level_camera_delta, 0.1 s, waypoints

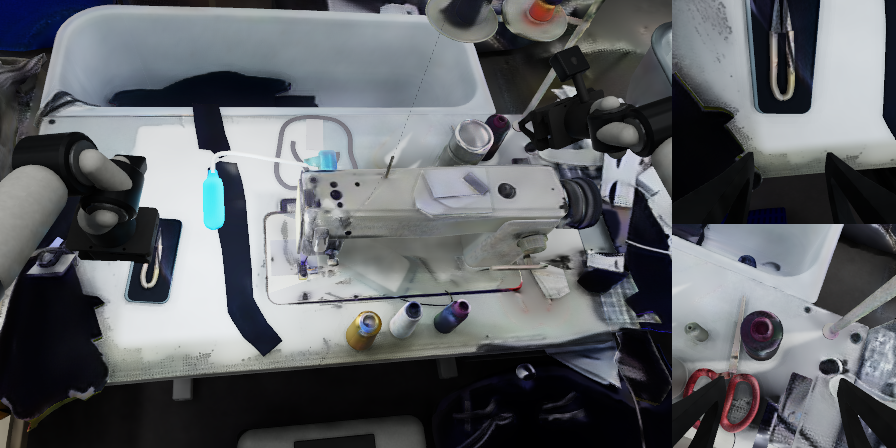R 425 653 529, -18 78 60, 91 -11 41, 71. L -222 685 263, 0 100 -1, 100 0 -3, 44. Camera 827, 9 90 43, 99 -10 0

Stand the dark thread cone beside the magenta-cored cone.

R488531508499507507501 L500499501500500500501
